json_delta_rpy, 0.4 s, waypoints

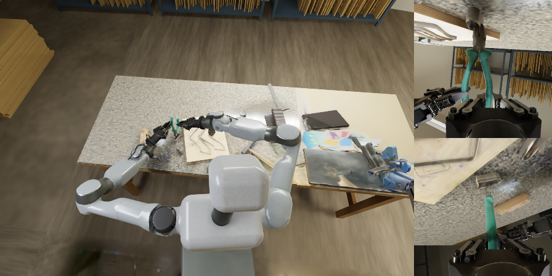R 594 201 140, 34 82 -46, -83 49 26, 18. L 609 249 138, 79 -61 -3, 60 79 -11, 15. Camera -148 43 1234, 50 -1 -87, -5 -100 -2

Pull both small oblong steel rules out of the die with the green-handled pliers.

{"right": {"position": {"x": -10.0, "y": -5.5, "z": 19.8}, "rotation": {"roll": 3.1, "pitch": -2.3, "yaw": -0.9}, "grip": 0.00}, "left": {"position": {"x": 7.6, "y": 11.9, "z": 18.4}, "rotation": {"roll": -5.5, "pitch": 3.7, "yaw": 1.3}, "grip": 0.00}}
